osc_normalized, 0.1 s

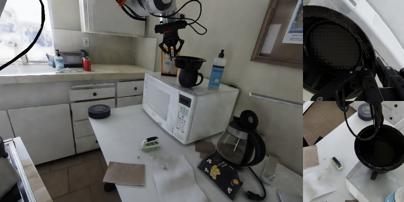R 767 -52 461, 27 -12 -95, -49 84 -25, 16. Camera 66 -518 540, 71 60 -38, 67 -74 9

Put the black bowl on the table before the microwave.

[-0.009, -0.004, 0.009, -0.004, -0.006, 0.002, 1.00]
